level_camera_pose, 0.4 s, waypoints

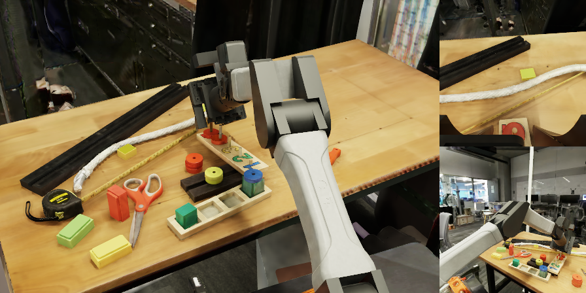R -21 627 1001, -38 60 70, 89 4 45, 62. Camera 669, 0 57 83, 100 0 0
R495657500462560570589504545062

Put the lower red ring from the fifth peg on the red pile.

R495659500463562569590505544062
